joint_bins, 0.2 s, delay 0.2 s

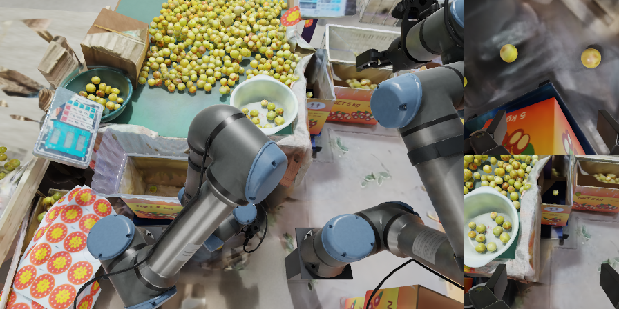R joints -72 -53 -111 -76 81 14, 374 -368 835, 52 1 -86, 0 -100 0, 88. L joints -141 -140 -143 13 105 67, 165 6 200, 20 17 -97, -87 49 -9, 87. Camera -172 15 1333, 50 -2 -87, 0 -100 2

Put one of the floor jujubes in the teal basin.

128 128 128 128 128 128 255 117 101 137 139 131 127 253
